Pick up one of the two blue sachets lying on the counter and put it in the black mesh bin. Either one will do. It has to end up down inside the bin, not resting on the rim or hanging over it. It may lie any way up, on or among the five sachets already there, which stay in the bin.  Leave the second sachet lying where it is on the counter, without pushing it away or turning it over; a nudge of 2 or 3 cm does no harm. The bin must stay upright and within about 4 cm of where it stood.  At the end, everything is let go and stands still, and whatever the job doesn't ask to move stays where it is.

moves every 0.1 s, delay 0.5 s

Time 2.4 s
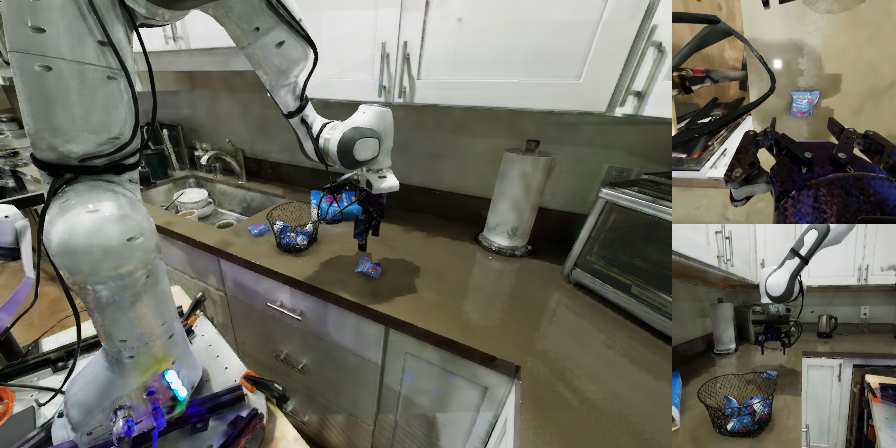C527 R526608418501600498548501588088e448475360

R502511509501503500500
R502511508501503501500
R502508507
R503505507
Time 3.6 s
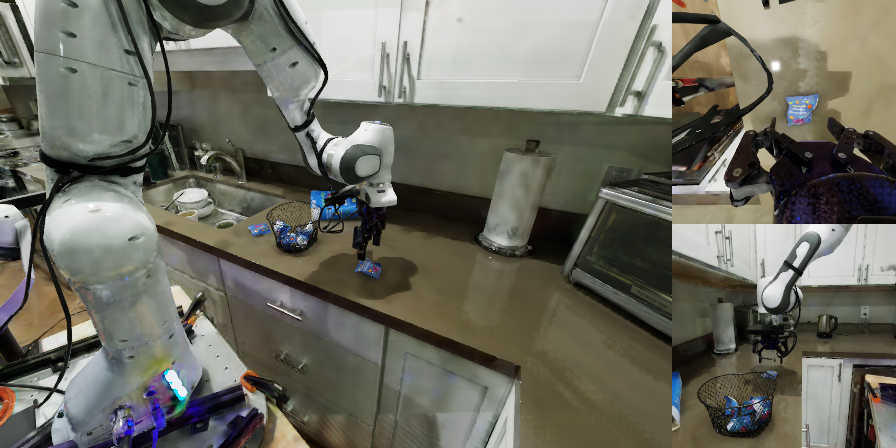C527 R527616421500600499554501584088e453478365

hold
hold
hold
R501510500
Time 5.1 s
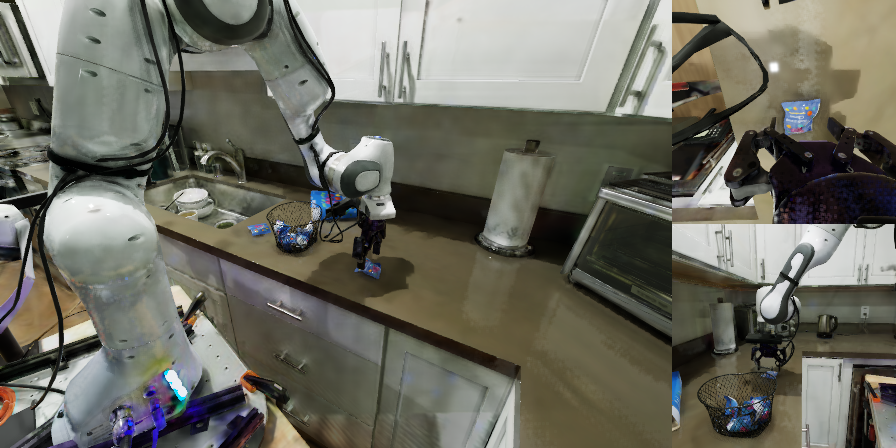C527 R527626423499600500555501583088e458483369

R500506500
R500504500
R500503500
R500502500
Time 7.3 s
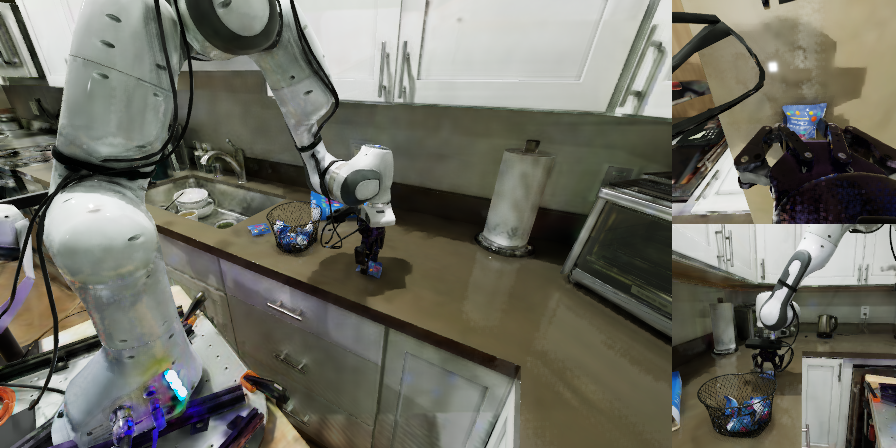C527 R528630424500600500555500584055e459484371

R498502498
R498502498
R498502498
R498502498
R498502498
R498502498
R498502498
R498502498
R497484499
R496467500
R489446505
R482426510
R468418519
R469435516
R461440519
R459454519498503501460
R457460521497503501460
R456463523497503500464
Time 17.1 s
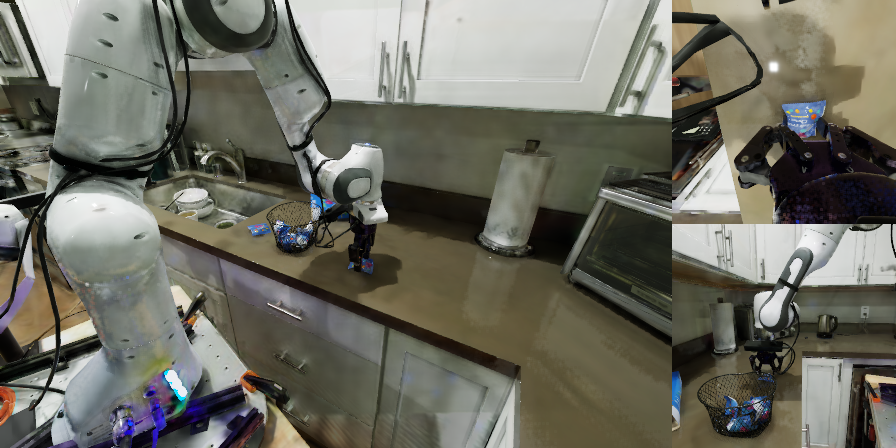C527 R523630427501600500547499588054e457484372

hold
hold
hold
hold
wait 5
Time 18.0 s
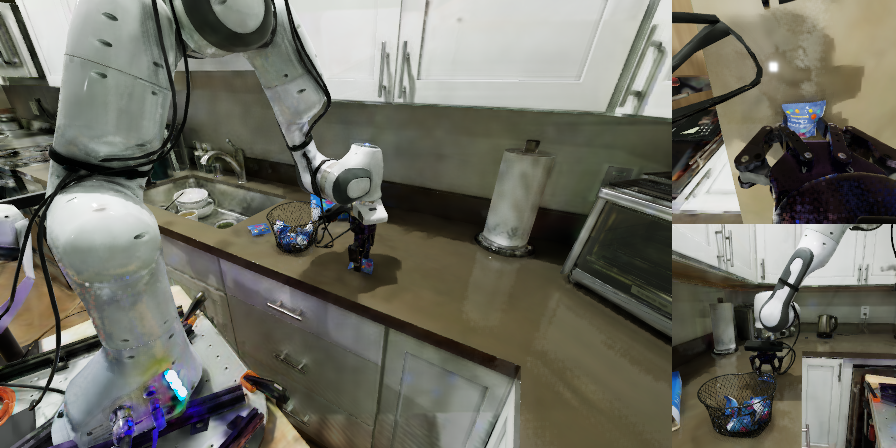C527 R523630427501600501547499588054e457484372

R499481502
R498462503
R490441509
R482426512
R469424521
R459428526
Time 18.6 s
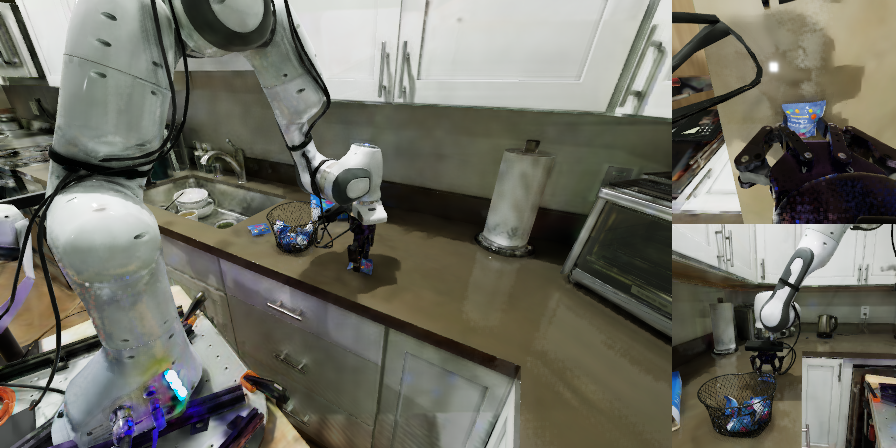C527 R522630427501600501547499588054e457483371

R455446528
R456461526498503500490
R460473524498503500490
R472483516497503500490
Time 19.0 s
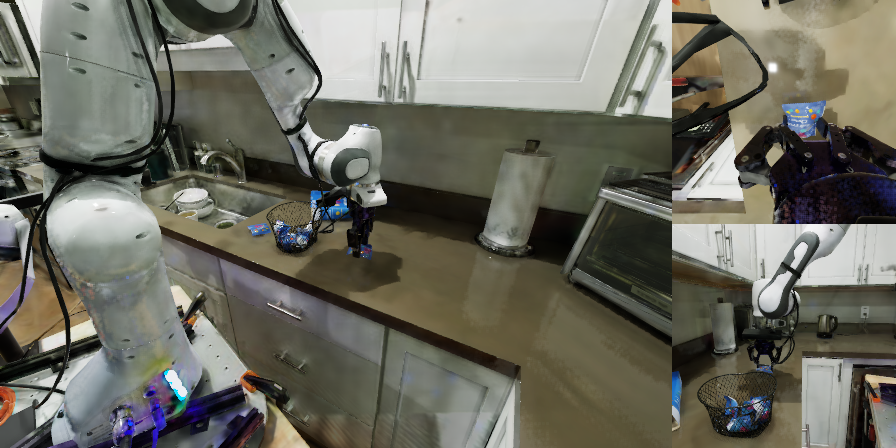C527 R520613431501600502545498589054e449478366

R474487517497503500490
R473489519497503500490
R469488523497503500490
R474489520498503499490
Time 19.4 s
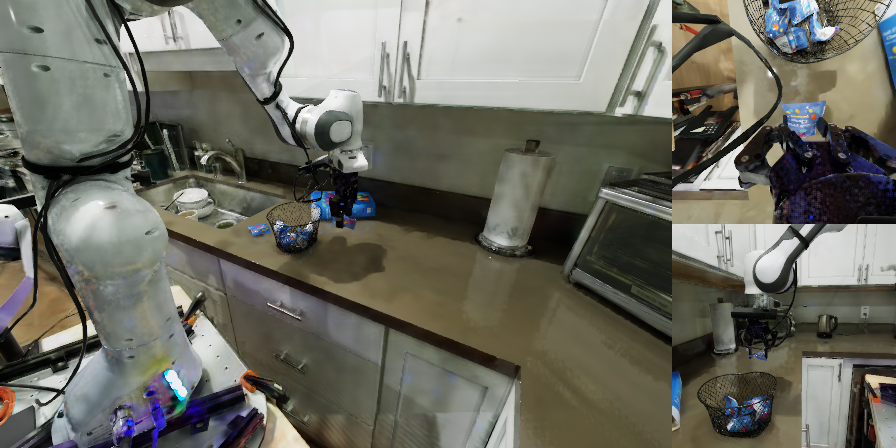C527 R508599440501600503545497589054e440473361

R473490523498503499490
R473492525498504499490
R470493528497504499490
R476494524497503499490
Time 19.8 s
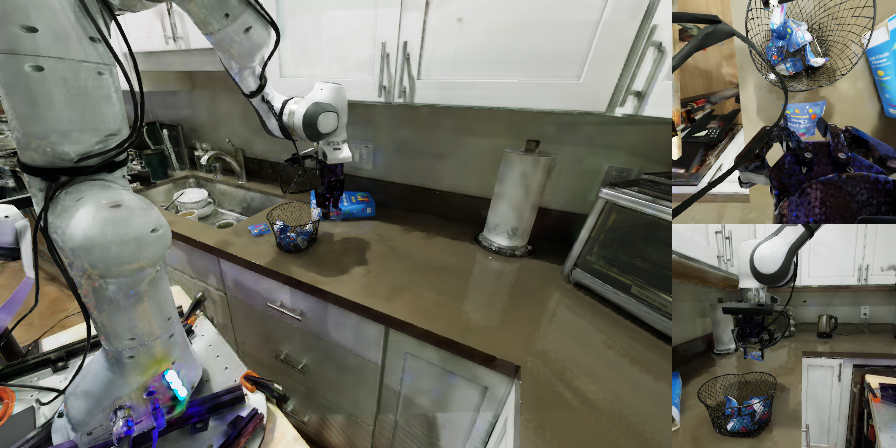C527 R498596446500600503545498589054e437472360

R477500525497503499490
R478506526497503499490
R476512529497503499490
R483512527497503498490
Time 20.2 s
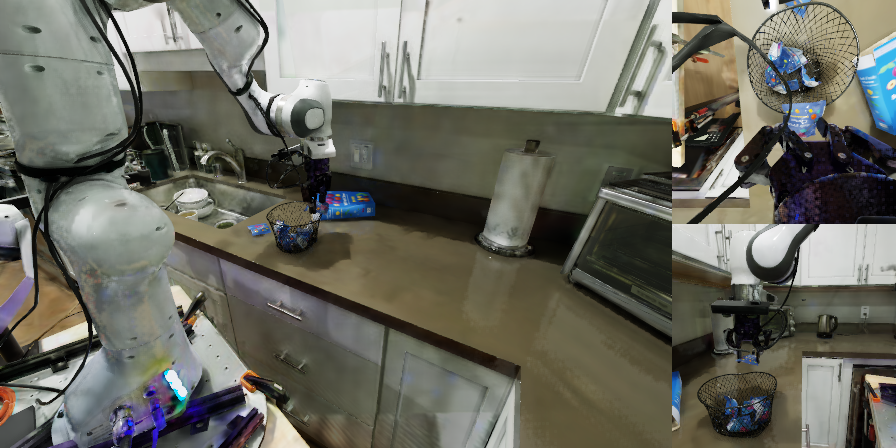C527 R488595452500600503545497589054e435472360

R491519523497503498490
R500523519498503497490
R505526516499503497490
R507525516499502497490
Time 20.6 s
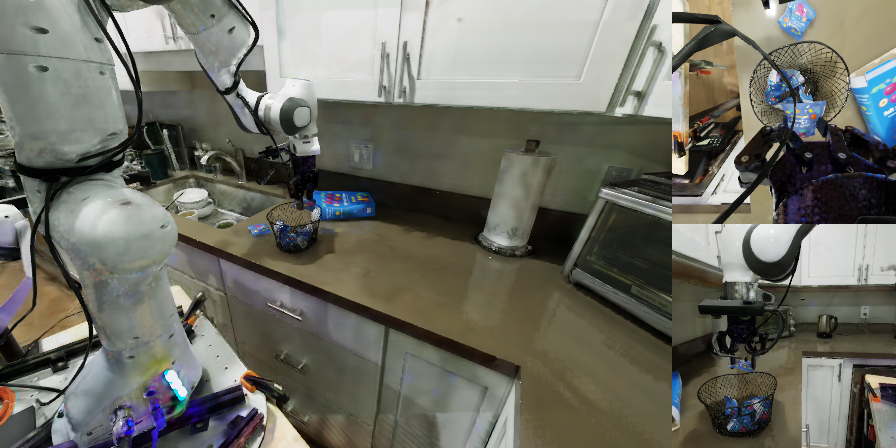C527 R478595458499600503545498589054e433472362

R507520515500502497490
R507517514500502497490
R507513513500502497490
R507512512500502497490
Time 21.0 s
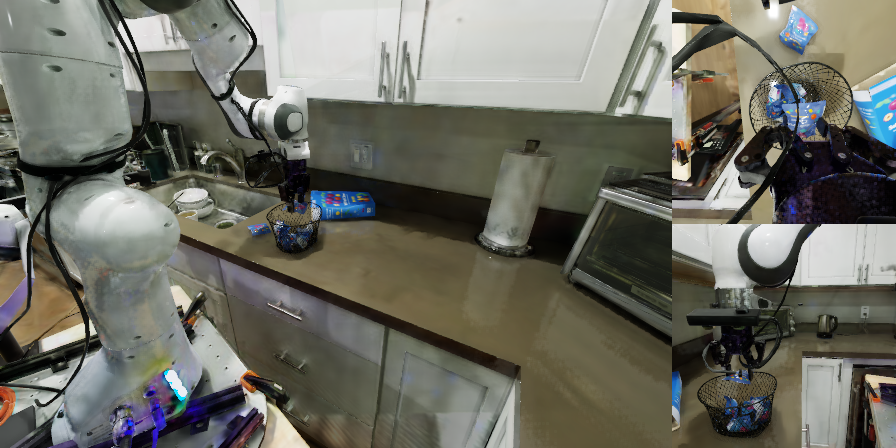C527 R471601462498600501546500589054e434473366

R507512512500502497490
R507513512500502497490
R507513511500502497490
R507511511500502497490
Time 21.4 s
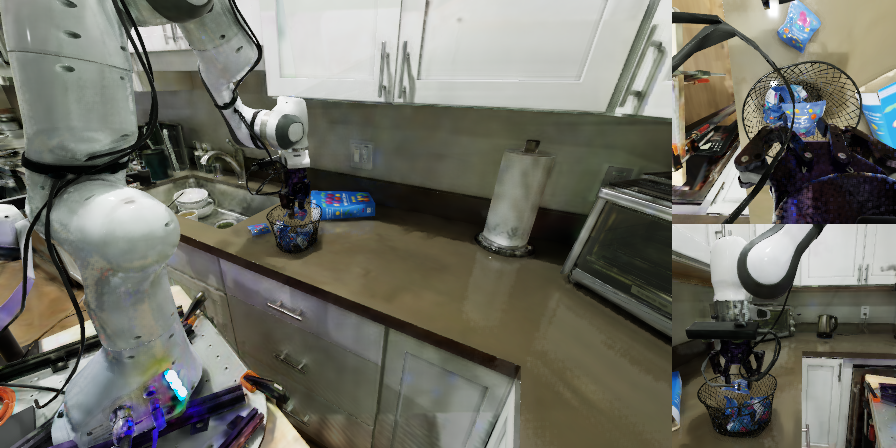C527 R471606462498600501545500589054e436475369

R507508510500502497490
R507505510500503497490
R507503510500503497490
R507502510500502497490
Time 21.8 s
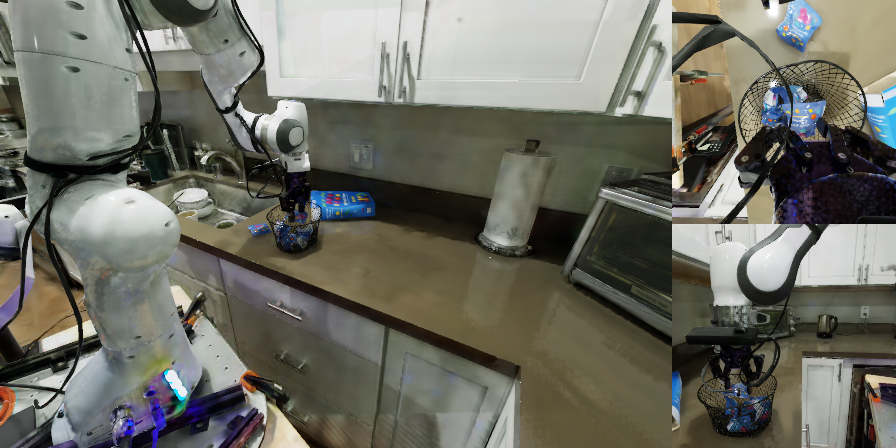C527 R471608463498600501545500589054e436476371

R507502510500502497490
R506502509
R504502508
R503502506
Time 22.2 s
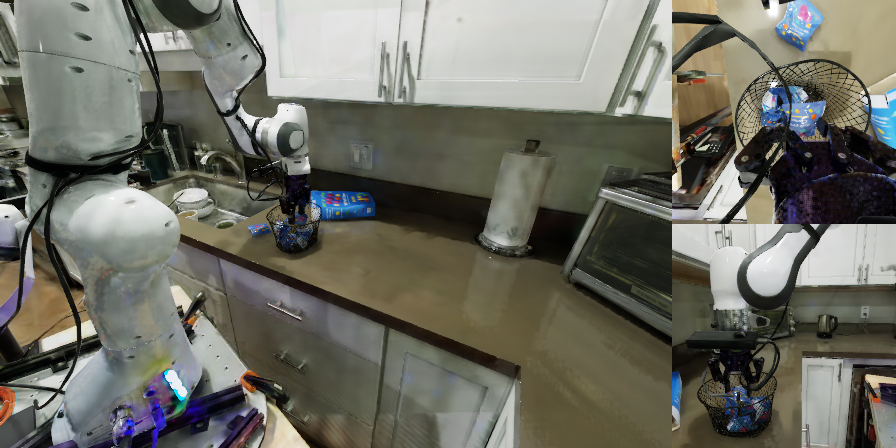C527 R471610463498600501546500589054e437476372

R502501503
hold
hold
R500499498
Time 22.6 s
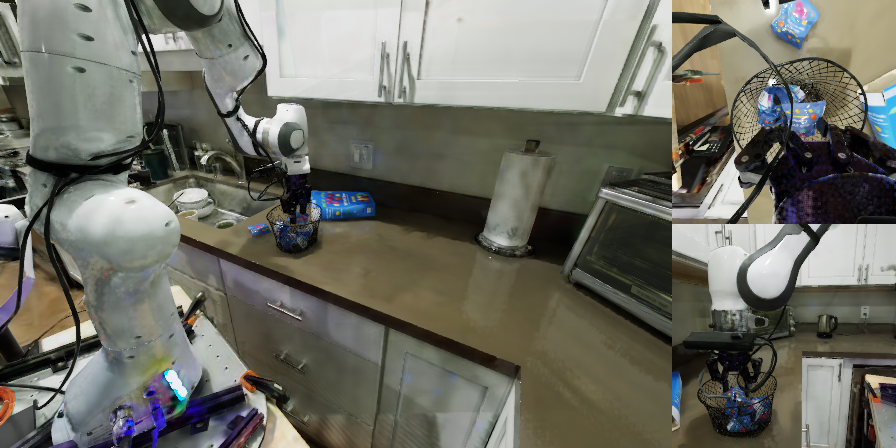C527 R473610465501600501547499588054e438477373

R500499498
R500499498
R500499498
R500499498
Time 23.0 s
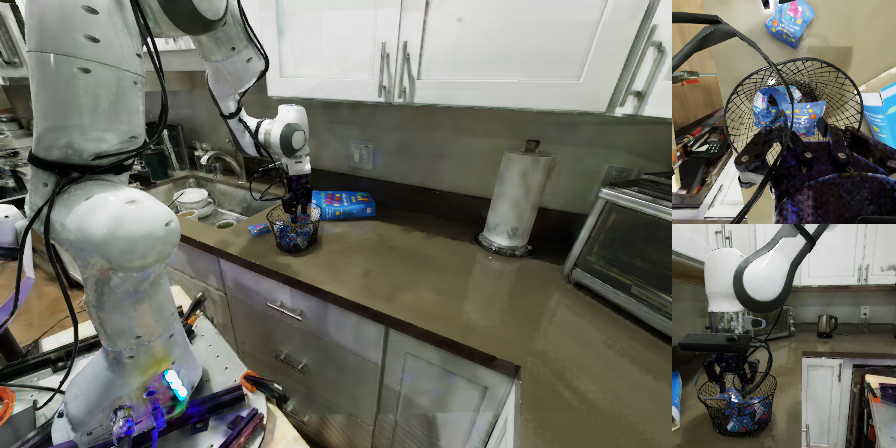C527 R473611466501600501547499588054e438478374

R500499498
R500499498
R500499498
R500498498500500500535
R499497498500500500535
R500494498500500500535
R500491498500500500527
R499476498499500500518
R499462497499500501508
R498446496
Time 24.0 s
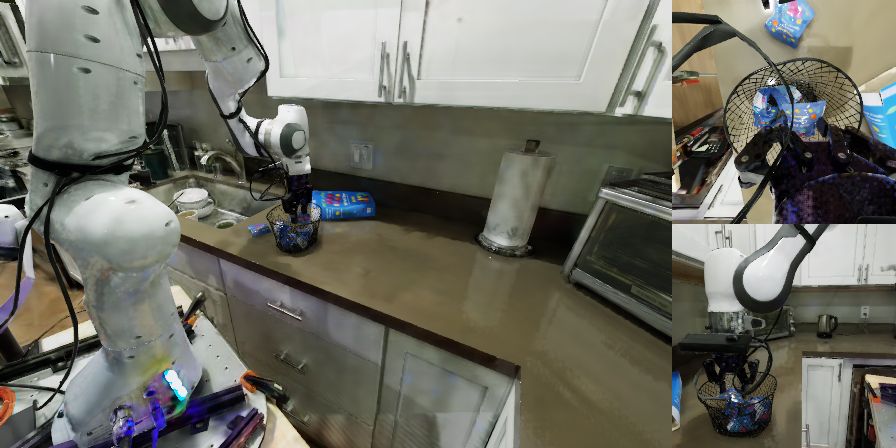C527 R473611466501600501547499588058e438478374

R498435496
R496450496
R494469497
R493488497500499503500
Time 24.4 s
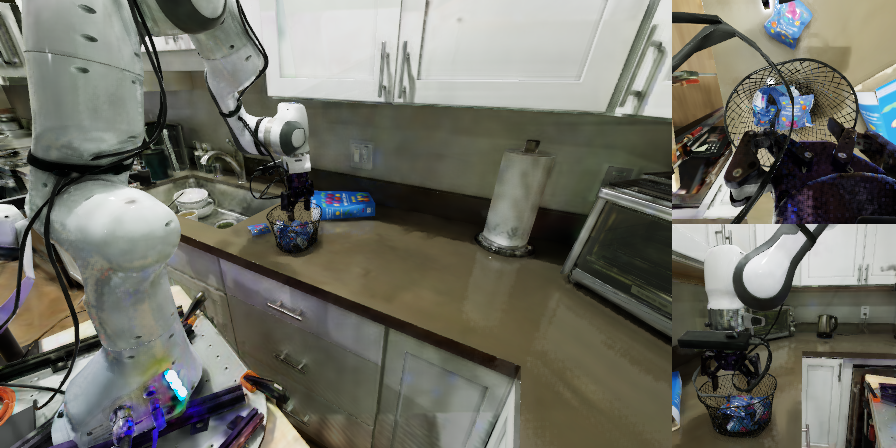C527 R474607466502600501547498588088e437476372

R492499498499499504500
R492503498499499504500
R492503498499499504500
R494502499500499503500
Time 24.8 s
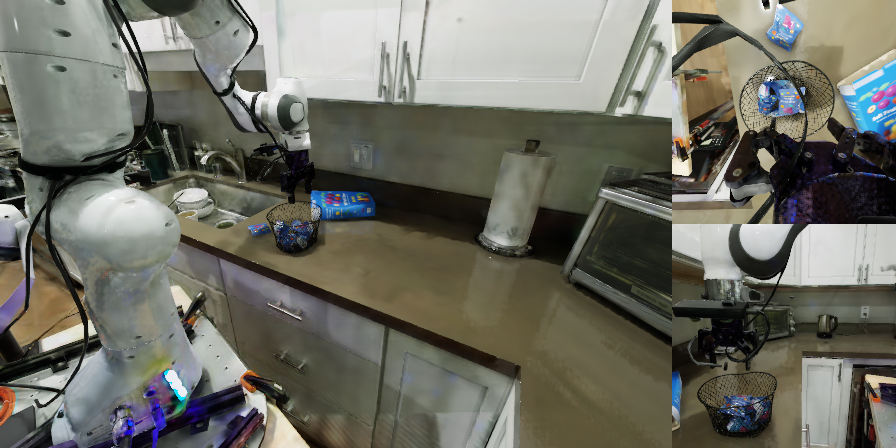C527 R475593466504600501548497588089e434473366

R496501500
hold
hold
hold
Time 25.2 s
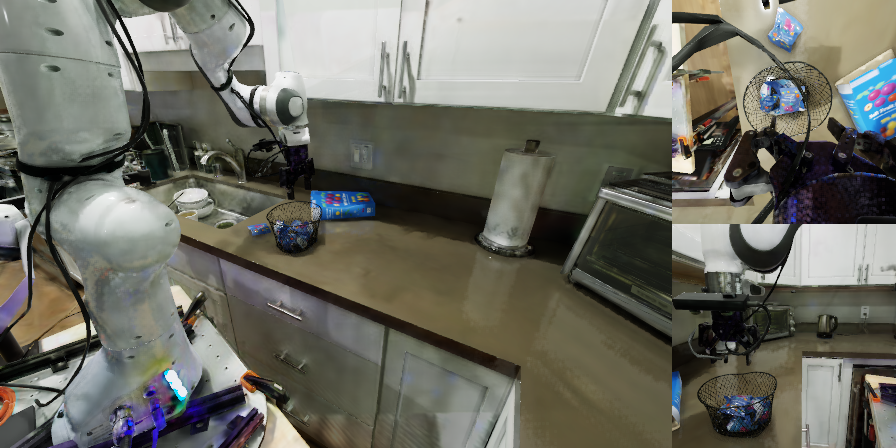C527 R474591465503600501548498588089e433473365

hold
hold
hold
hold
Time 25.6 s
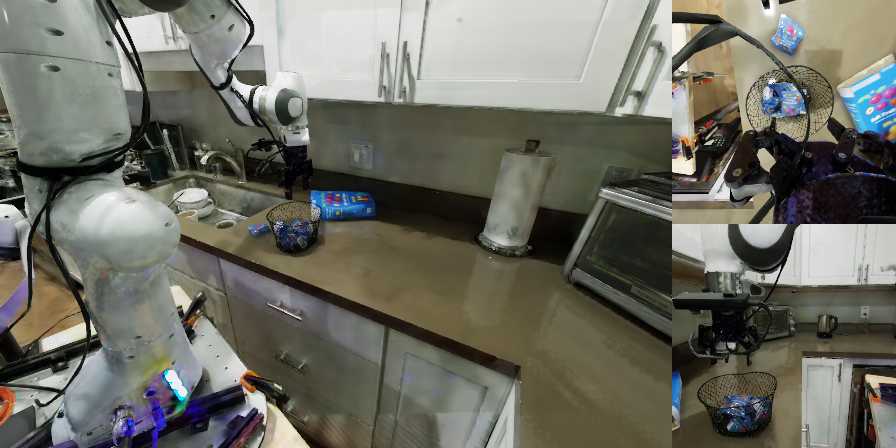C527 R473591465501600501547499588089e433473365

hold
hold
hold
hold
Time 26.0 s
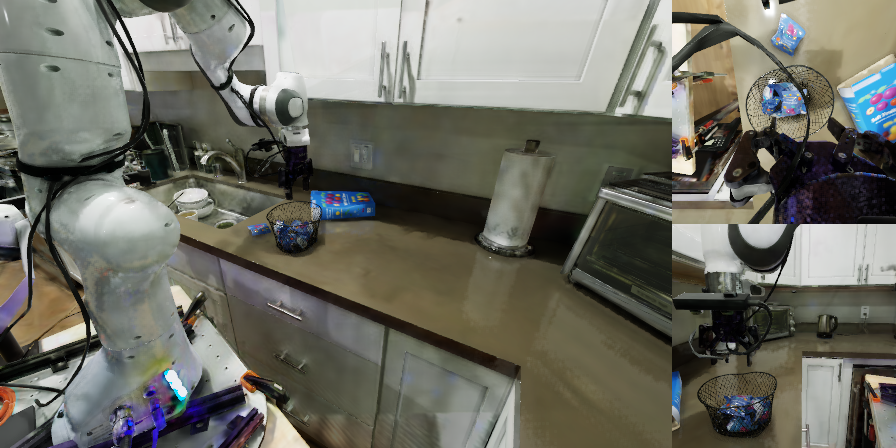C527 R473591465501600501547499588088e433473365

hold
hold
hold
hold
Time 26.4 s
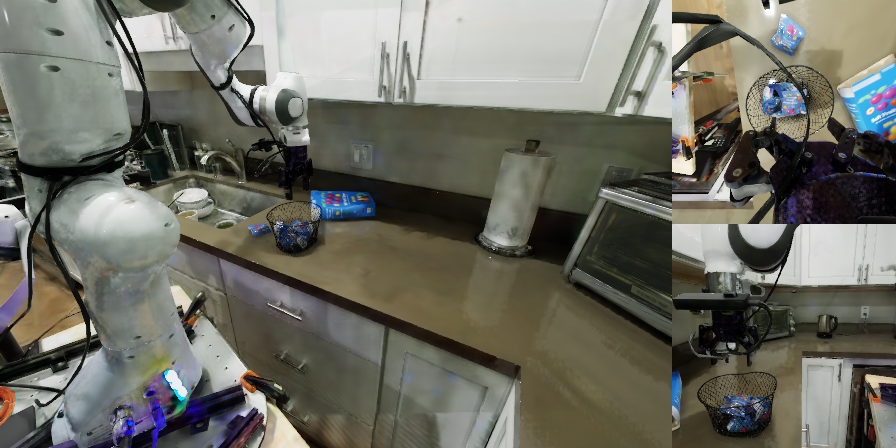C527 R473591465501600501547499588088e433473365

hold
hold
hold
hold
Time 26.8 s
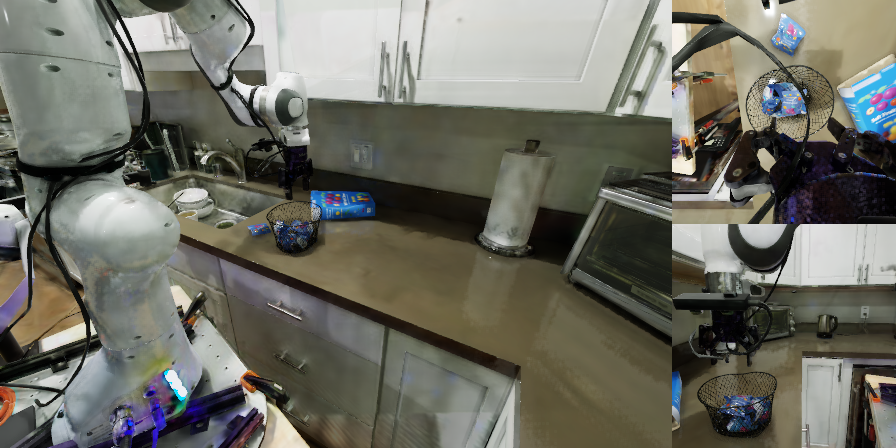C527 R473591465501600501547499588088e433473365

done
